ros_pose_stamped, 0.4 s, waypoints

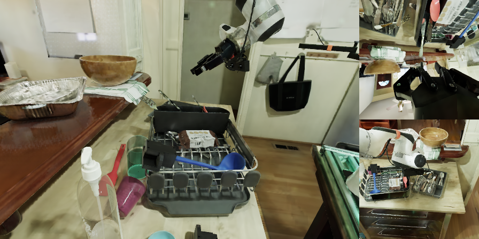R 618 -54 303, 61 56 -55, -61 79 13, 40. Camera 382 615 452, 36 -82 -45, -91 -42 4
pose: {position: {x: 0.6180, y: -0.0542, z: 0.3029}, orientation: {x: -0.256, y: 0.844, z: 0.204, w: 0.426}}
gripper: {position: 0.0404}

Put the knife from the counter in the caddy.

finished: true
